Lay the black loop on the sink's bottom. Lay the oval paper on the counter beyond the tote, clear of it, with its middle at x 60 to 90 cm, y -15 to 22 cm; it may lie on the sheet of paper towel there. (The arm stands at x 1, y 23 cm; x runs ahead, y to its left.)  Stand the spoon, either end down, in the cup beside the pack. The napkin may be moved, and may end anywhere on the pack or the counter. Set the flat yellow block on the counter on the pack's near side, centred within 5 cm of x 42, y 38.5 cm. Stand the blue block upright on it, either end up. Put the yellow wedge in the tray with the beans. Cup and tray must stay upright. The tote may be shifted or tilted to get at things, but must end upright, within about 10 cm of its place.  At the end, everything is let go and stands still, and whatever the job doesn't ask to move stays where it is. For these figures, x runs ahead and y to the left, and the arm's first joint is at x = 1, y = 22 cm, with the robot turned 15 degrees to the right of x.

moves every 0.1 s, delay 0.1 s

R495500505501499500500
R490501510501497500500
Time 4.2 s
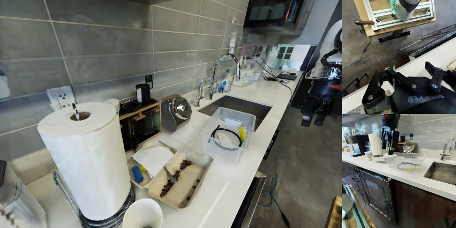C528 R630568356490596475408481465088e663477259

R476502525504493500500
R462502539506490499500
R448503554507486499500
R439504563507483499500
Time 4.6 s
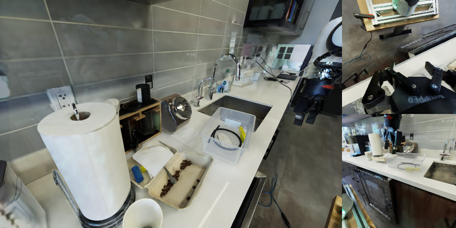C528 R624569362492598479410484459088e661476264

R434505570507482499500
R433506573507481499500
R432506574507481499500
R432506574507481500500
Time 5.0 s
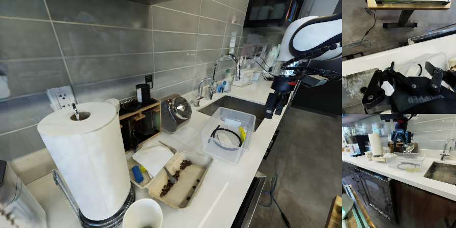C528 R606570379497599487419490442088e652473279

R434505572507482500500
R436504571507483500500
R444503562507485500500
R451502554506487501500
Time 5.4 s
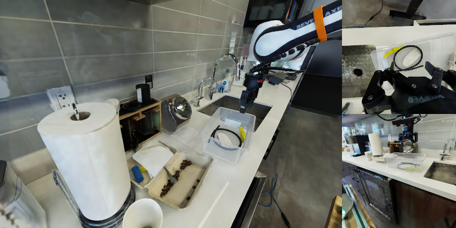C528 R588572397500600495430496429088e639475295

R464501541504490501500
R474499530503493501500
R484497520502495502500
R489495512501497502500
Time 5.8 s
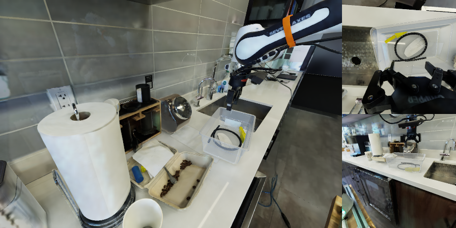C528 R578574407501600499437500423088e631478304

R492495507501498502500
R494495505
R494496504
R495496503
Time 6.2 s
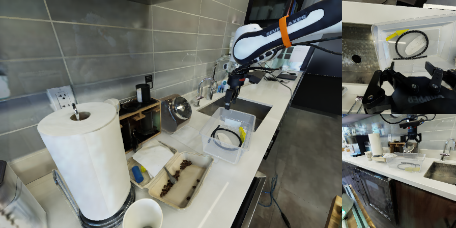C528 R577573409501600500437501422088e630478305

R495497503
R496499502
R498500501
hold
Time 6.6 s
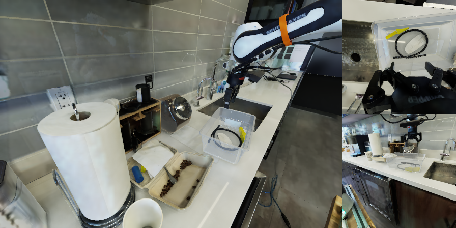C528 R576572409500600500438500421088e630479306

hold
hold
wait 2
R505506500502500498460
R510512500504501496460
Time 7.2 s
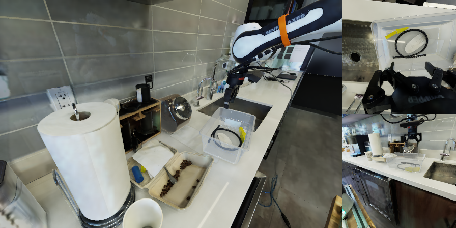C528 R575573410500600500438500421087e630479306

R522529499509502492460
R534543497514503488460
R537558496513503488466
R534565494511503490476
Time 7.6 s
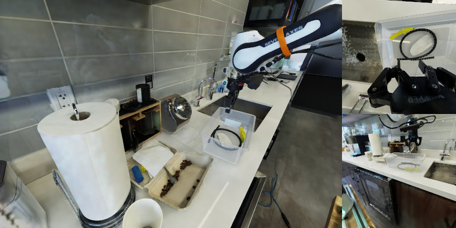C528 R580581412506600508438510422053e629479306

R527564496507502494485
R521561501505502496494
R515548502503501497500
R511536503503501498500
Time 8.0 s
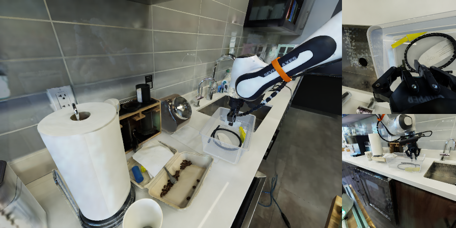C528 R586600412511598513438517423032e628480309

R508519502503501498500
R507508500503501498500
R507501499502501498500
R507498498
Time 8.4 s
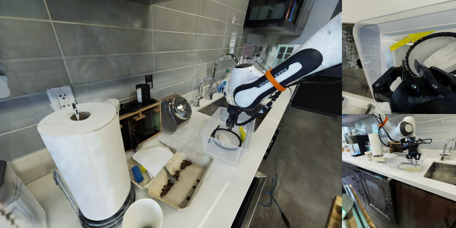C528 R587607413512598514438518423032e625483313

R507498498
R507498498
R506498497
R505499497
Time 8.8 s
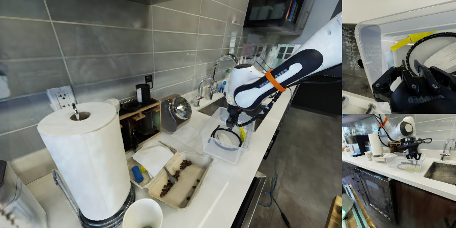C528 R588607413513598515438520424032e625483313

R503499496
R502498496
R501498497
R500498498
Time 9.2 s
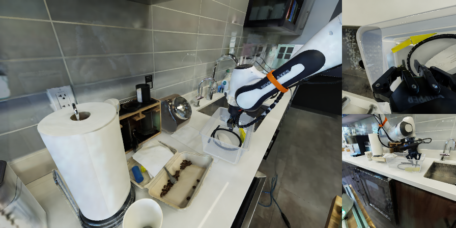C528 R589607413514598515438521424032e625482312

hold
hold
hold
hold
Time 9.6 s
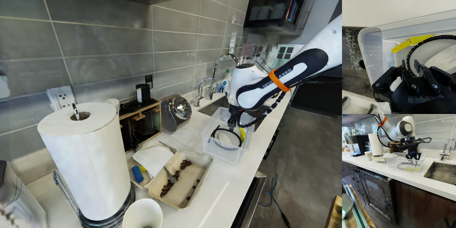C528 R589606412513598516438520424032e626482311

hold
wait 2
R500504501
R500506502
R500509502
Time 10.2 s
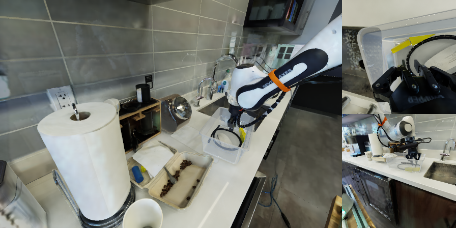C528 R589606412513598516438520424032e626482312

R500511503
R499513503
R499514504
R499515504
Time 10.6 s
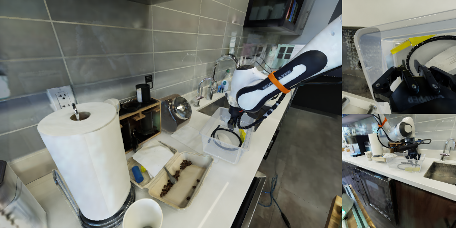C528 R589608412513598516438520424032e626482312

R500515505
R500515505
R500515505
R500514505
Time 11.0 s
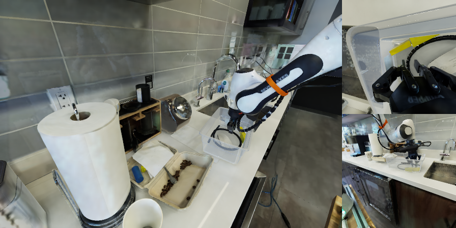C528 R589611413513598516438520424032e625483314

R500514505
R500514505
R500500500
hold
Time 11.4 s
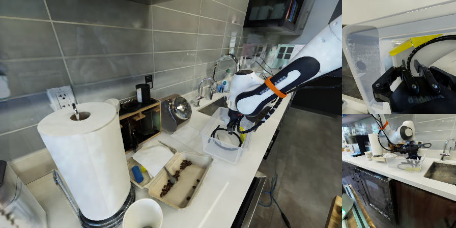C528 R590613413513598516438520424032e624484314

hold
hold
R500500500
R500499500
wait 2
R500499500500500500468
R500499500500500500468
R500499500500500500471
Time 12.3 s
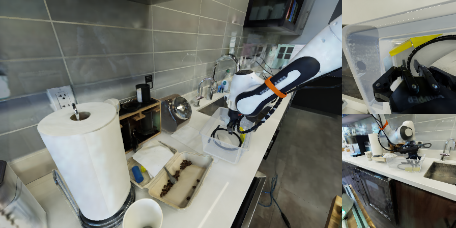C528 R590613413513598516438520424025e624484314

R500499500500500500480
R500499500500500500490
R500499500500500500491
R500499500500500500491
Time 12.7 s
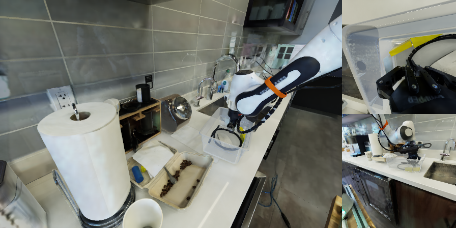C528 R590613413513598516438520424010e624484314

R500499500500500500491
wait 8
R499490498
R498481496
R494458493
R492438490
R489422487
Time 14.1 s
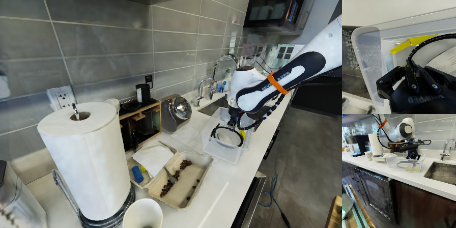C528 R589607412513598516438520424010e626482311

R489415485
R493423489
R497435494
R509459511
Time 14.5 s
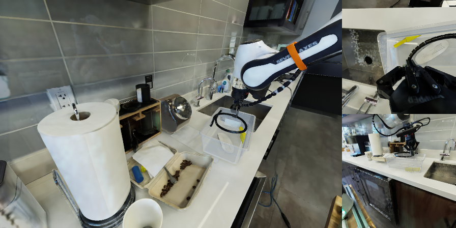C528 R586582408512598516438520424010e633477301

R519478526
R534495547
R547505564
R554511576
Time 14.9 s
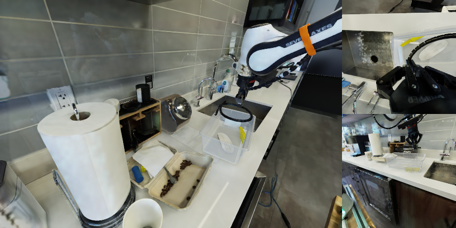C528 R593572414513598517437522426010e636476300

R553515583
R550516586
R547516588
R547516589
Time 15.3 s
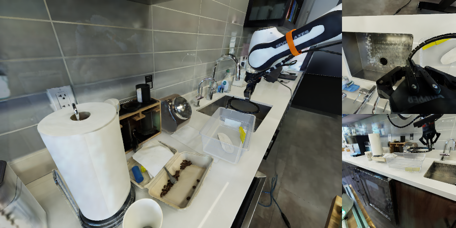C528 R612573434514598516436522426010e633480311

R548516589499498501491
R547522587
R546529586
R538547576
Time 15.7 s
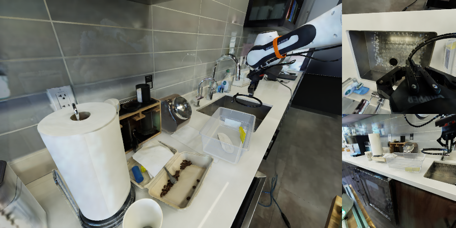C528 R629575456514598517436522426010e631490327

R530563566499498501491
R516583549499497502491
R506595536499497502491
R498601527501497503491
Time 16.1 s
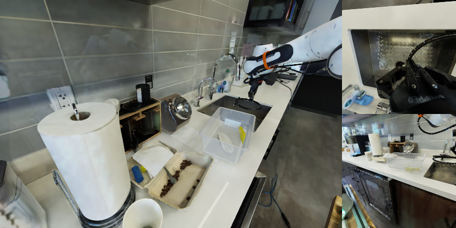C528 R639591471516598514436521426010e632505343

R496603521502497503491
R496602517503497503491
R497601515503498504491
R498595513503499504491
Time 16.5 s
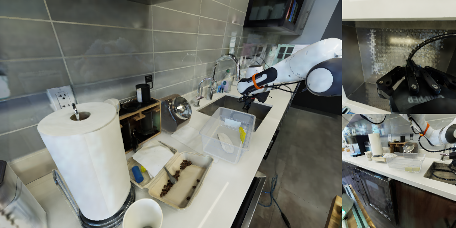C528 R639619473516598513437521425010e631518351

R499588513503500504491
R499572513503500504491
R498559514503500504491
R498546514503501504491
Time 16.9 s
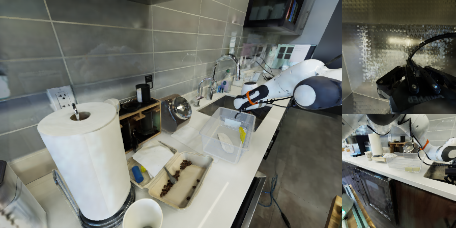C528 R639643473516598513438520424010e630530356

R498537513504501504491
R498527512504501504525
R498520511504501504525
R498515510503501504524
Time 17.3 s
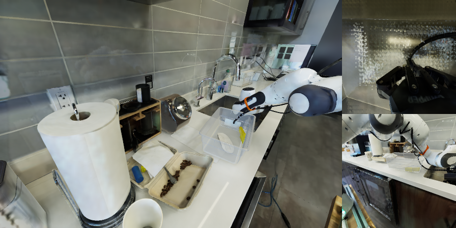C528 R639651474516598513439521424014e630537357

R498512509503501504515
R498512508503502504506
R499513507502502504500
R500513506502501503500
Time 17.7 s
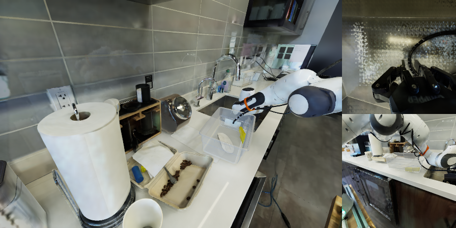C528 R639651475515598514438521424034e631538358

R500510504
R500505503
R499501501
R498497501
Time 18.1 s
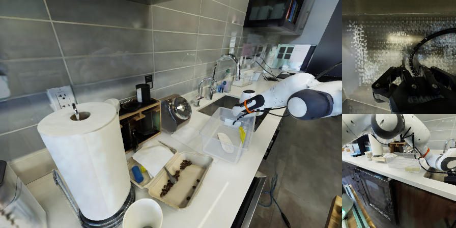C528 R639655476513598516437520425034e632541359

R498497500
R499498499
R500499497
R501499497
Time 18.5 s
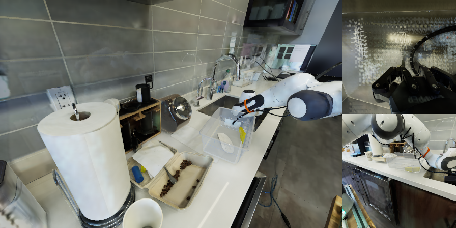C528 R638654477513598516437521425034e632541359

R501499497
R501499497
R501499497
R501499497
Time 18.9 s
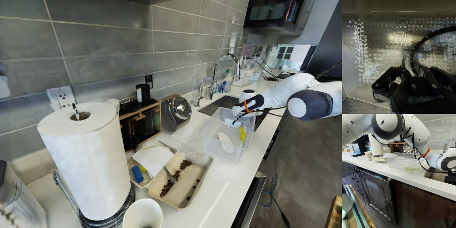C528 R638654477513598516437521425034e632541359

R501499497
R501499497
R501499497
R501499497
R501499497
R501499497
R501499497
R500499498
R500498498
R500498499
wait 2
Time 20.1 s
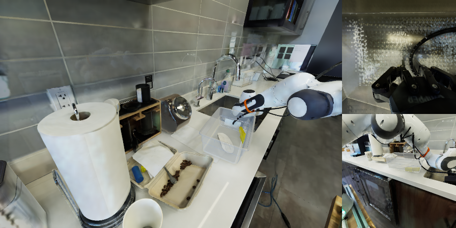C528 R639654476513598516437520425034e632540359

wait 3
R499491500
R499481500
R500456500
R500434499
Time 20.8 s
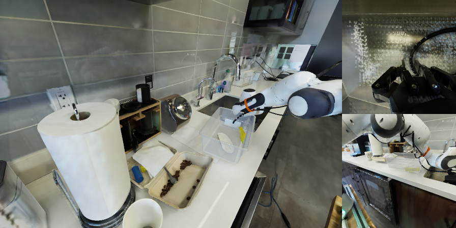C528 R639652477513598516437520425034e632538358

R500414498
R500403495
R500399493
R501400492
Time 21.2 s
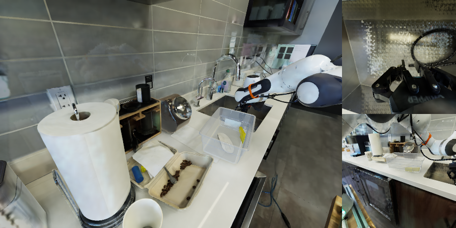C528 R638627478512598516437520425034e632525354

R501403491
R500406490500501498500
R493416481499504498540
R485425473499507498540
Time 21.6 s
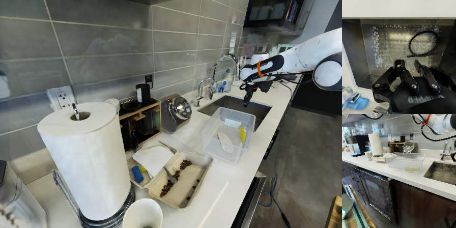C528 R636596476509598515436518425035e632511347

R472444457499512499540
R461460443499517499540
R453479430498521500534
R449490422498523500525
